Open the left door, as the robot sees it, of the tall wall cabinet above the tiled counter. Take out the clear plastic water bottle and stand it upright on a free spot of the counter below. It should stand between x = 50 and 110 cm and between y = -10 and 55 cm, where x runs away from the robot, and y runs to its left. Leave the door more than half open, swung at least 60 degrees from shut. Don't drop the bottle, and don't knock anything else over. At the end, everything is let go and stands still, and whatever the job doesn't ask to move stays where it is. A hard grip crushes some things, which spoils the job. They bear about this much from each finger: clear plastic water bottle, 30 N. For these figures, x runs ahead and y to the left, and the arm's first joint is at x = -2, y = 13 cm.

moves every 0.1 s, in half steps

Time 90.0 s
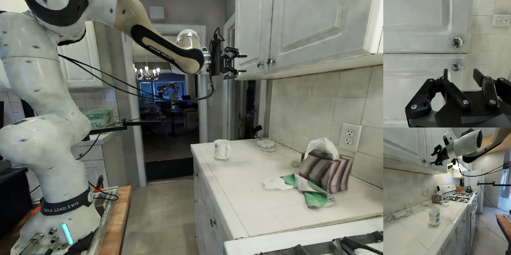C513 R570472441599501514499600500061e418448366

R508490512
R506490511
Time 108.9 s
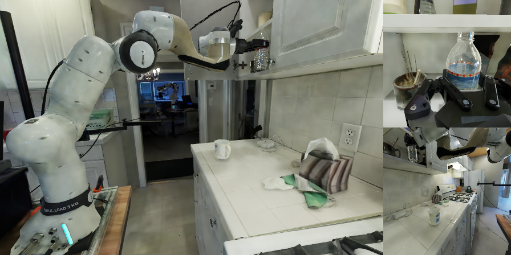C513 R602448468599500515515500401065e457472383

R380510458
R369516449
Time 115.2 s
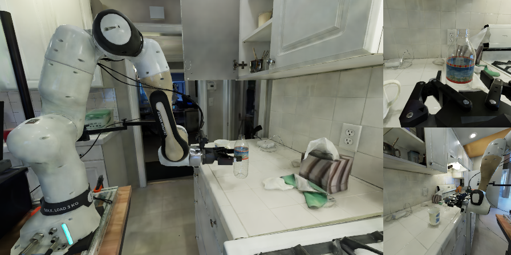C513 R554572408600503504504499400085e447461376

R401460498502502494500
R393436494502504494500
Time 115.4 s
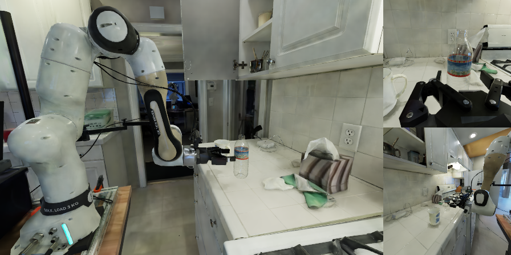C513 R548571409600503505505500400085e443459376

R407418493502504494500
R422406492501504493500
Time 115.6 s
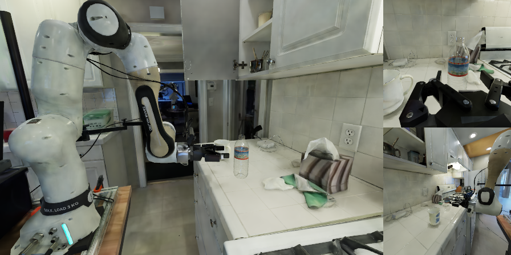C513 R542566409600503504504501400085e437455374

R447426491500504494500
R468454491
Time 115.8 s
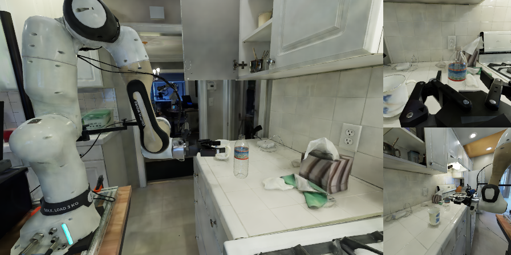C513 R539561409600501505505501400085e432453373

R483478493
R491492495
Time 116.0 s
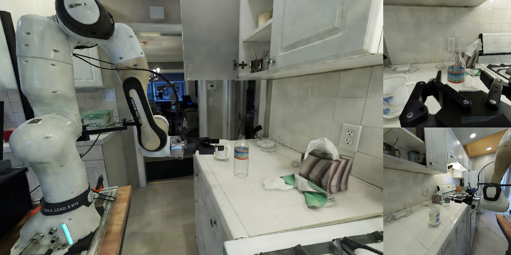C513 R537559408600501505505502400085e429451371

R494500498
R496500499
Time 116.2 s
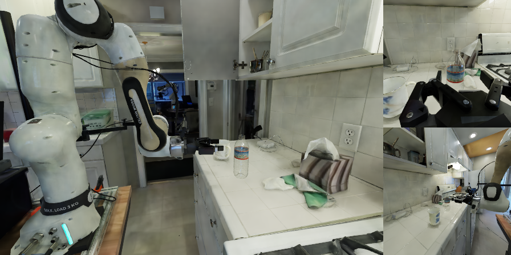C513 R537559407600501504504501400085e429451371

hold
R497498503
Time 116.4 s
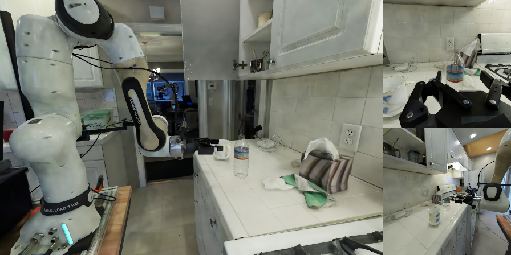C513 R537559408600501503503500400085e429451371

hold
R502496501
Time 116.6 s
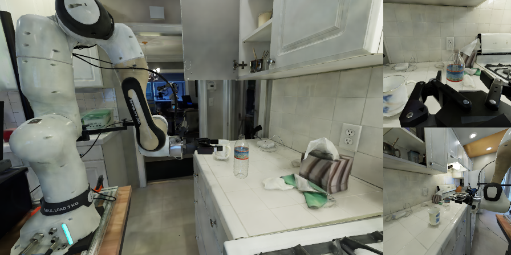C513 R536559408600501503503500400085e428451371

R503496500
R503496500
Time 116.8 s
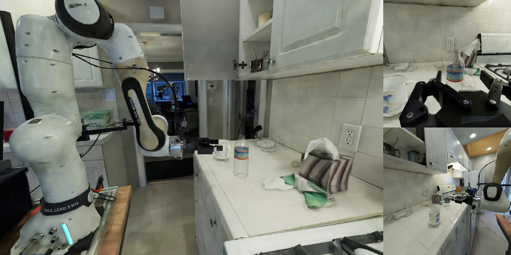C513 R536559408600501503503500400085e428451371

hold
hold
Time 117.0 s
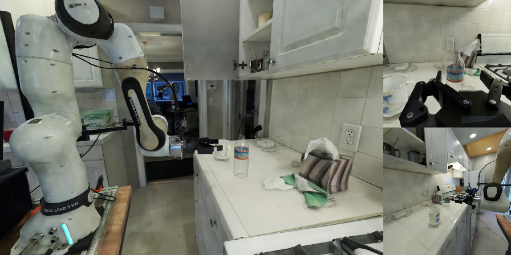C513 R536559408600501503503500400085e428451371

hold
hold
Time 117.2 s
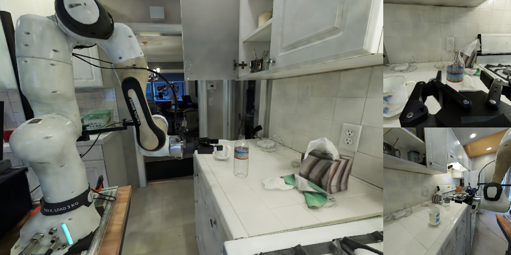C513 R536559408600501503503500400085e428451371

hold
hold
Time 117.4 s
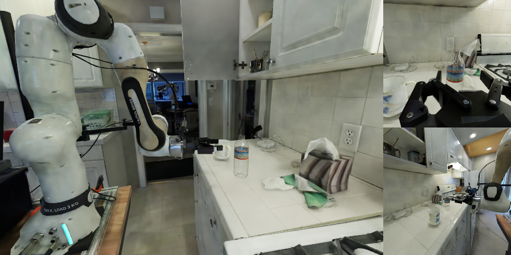C513 R536559408600501503503500400085e428451371

hold
hold
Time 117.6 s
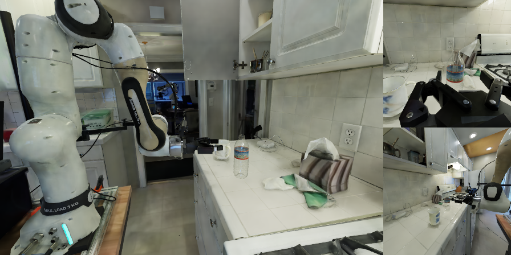C513 R536558408600501503503500400085e428451371

hold
hold
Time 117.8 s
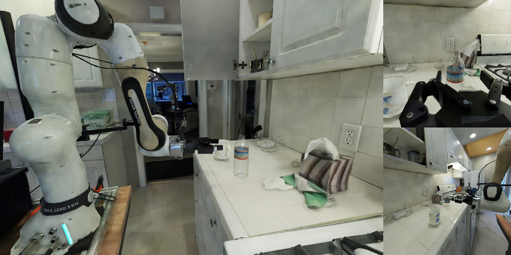C513 R537558408600501503503500400085e428451371

done
